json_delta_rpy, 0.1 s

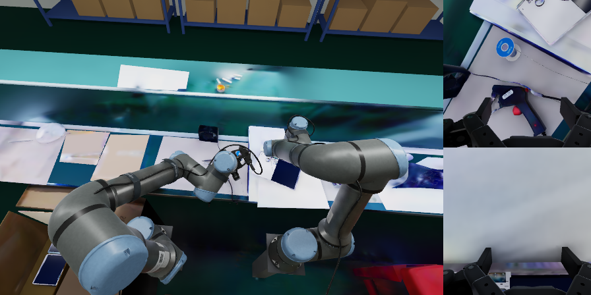R 507 -338 14, -1 0 -100, -35 -94 0, 88. L 338 -37 180, 47 -11 -88, -78 -52 -35, 87. Camera -186 -10 1079, 57 2 -82, 7 -100 2

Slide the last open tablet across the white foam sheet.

{"right": {"position": {"x": -5.5, "y": 0.9, "z": 0.3}, "rotation": {"roll": 0.0, "pitch": 0.1, "yaw": -0.4}}, "left": {"grip": 1.00}}
